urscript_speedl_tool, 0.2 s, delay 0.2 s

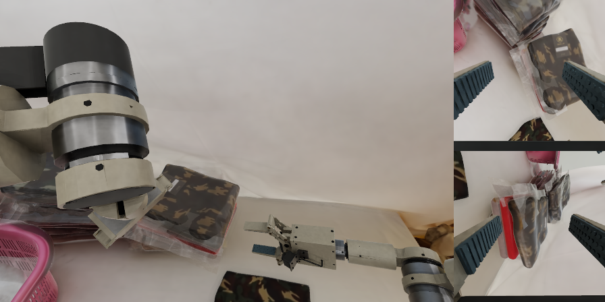R 52 466 285, -90 29 32, -28 -96 9, 76. L -173 348 271, -30 78 54, 64 -26 73, 76. Base. Camera 627, 0 60 80, 100 0 0

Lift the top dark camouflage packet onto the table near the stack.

speedl(in_tool([0.000, 0.000, 0.000, 0.00, 0.00, 0.00]), a=5) # right
rq_move(0) # right
speedl(in_tool([0.000, 0.000, 0.000, 0.00, 0.00, 0.00]), a=5) # left
rq_move(0) # left
set_base([0.050, 0.016, -0.02])
